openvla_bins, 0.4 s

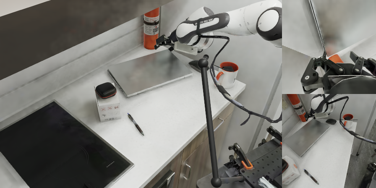R 110 -236 1463, -56 37 74, -82 -12 -56, 83. Camera 812, 0 -76 -65

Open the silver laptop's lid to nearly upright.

128 120 116 131 121 124 255
